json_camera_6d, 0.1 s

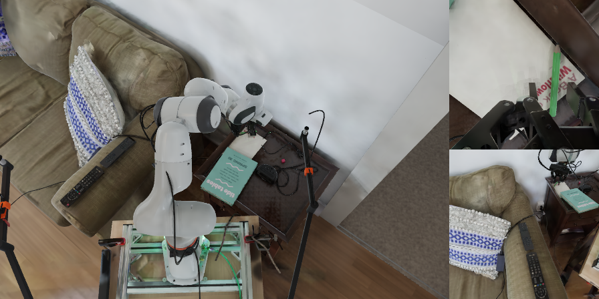R 120 -85 1804, 0 45 89, -11 -89 45, 38. Camera 1596, -1 -45 -89
{"arm": {"position": [0.120, -0.085, 1.804], "rotation": [-0.994, 0.103, -0.048, -0.113, -0.887, 0.448], "gripper": 0.038}}

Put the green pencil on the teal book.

{"arm": {"position": [0.124, -0.084, 1.813], "rotation": [-0.992, 0.118, -0.049, -0.127, -0.886, 0.446], "gripper": 0.039}}
